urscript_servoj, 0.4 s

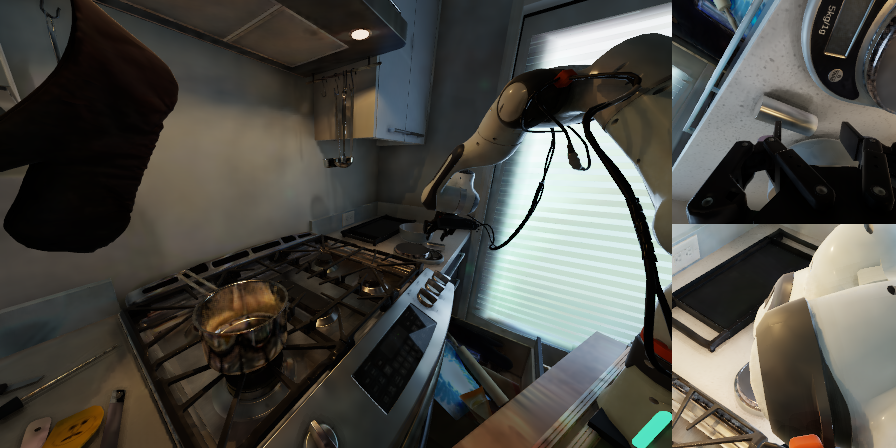R joints -13 41 -8 -103 24 168 -13, 690 -286 64, 38 -15 -91, 46 89 5, 64. Camera -5 549 426, 87 -41 -29, -43 -90 0
servoj([-0.2243, 0.7111, -0.1455, -1.7983, 0.4151, 2.9263, -0.2202])
rq_move(72)

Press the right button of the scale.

servoj([-0.6972, 0.6815, 0.3867, -1.9986, 0.4009, 3.1587, -0.8276])
rq_move(249)
